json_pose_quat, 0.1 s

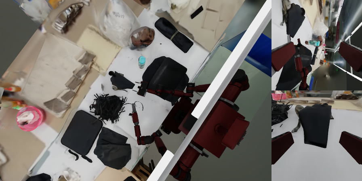R 613 46 49, 87 25 -42, 28 -96 1, 91. L 509 214 318, 67 -68 -31, 22 -22 95, 91. Camera 551 125 1290, 2 -4 -100, -82 -57 0
{"right": {"position": [0.613, 0.046, 0.049], "rotation": [0.073, -0.834, -0.123, -0.533], "gripper": 0.091}, "left": {"position": [0.509, 0.214, 0.318], "rotation": [0.544, 0.749, 0.309, 0.220], "gripper": 0.091}}

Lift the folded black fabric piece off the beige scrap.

{"right": {"position": [0.613, 0.046, 0.048], "rotation": [0.075, -0.833, -0.124, -0.533], "gripper": 0.092}, "left": {"rotation": [0.543, 0.749, 0.309, 0.221], "gripper": 0.092}}
